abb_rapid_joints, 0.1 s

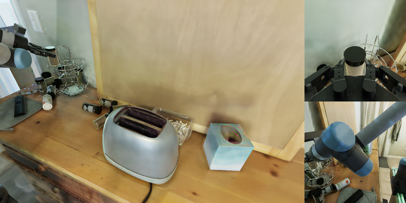R joints -153 -81 116 -175 -128 29, 543 257 227, 81 -28 -52, -34 -94 -1, 40. Camera 35 -561 526, 75 34 -57, 44 -90 5
MoveAbsJ [-152.9,-80.5,116.4,-174.8,-128.3,29.2], vmax, fine, tool0;
g_MoveTo 40.1;

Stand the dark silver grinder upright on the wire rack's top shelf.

MoveAbsJ [-152.8,-79.1,117.6,-177.0,-128.6,29.5], vmax, fine, tool0;
g_MoveTo 53.8;
